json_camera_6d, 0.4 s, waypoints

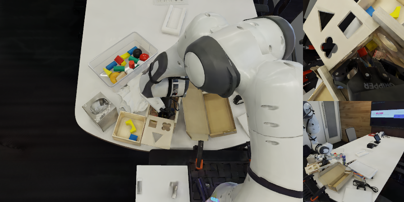R 50 91 1032, -7 79 61, -58 -53 62, 32. Camera 1008, 1 -45 -89
{"arm": {"position": [0.050, 0.091, 1.032], "rotation": [-0.810, 0.311, -0.497, -0.581, -0.532, 0.616], "gripper": 0.032}}

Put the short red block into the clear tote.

{"arm": {"position": [0.054, 0.078, 1.007], "rotation": [-0.811, 0.309, -0.497, -0.581, -0.527, 0.620], "gripper": 0.000}}
